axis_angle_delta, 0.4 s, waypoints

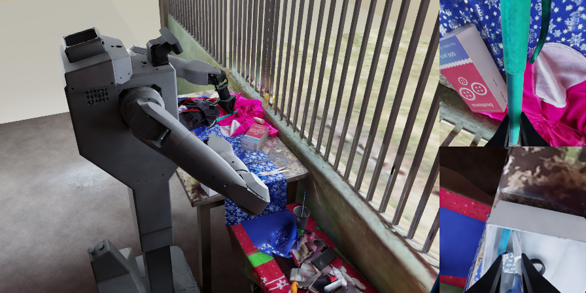R 295 -69 233, 3 -6 -100, -32 95 -7, 18. L 537 319 347, 29 -16 -94, -34 91 -26, 10. Camera -240 -1430 1437, 31 76 -56, 93 -38 0

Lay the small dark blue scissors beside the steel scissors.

right position: -0.4 0.2 -3.3; rotation: 0.19 0.86 0.47 1.0
left position: 0.0 0.0 0.0; gripper: 0.0
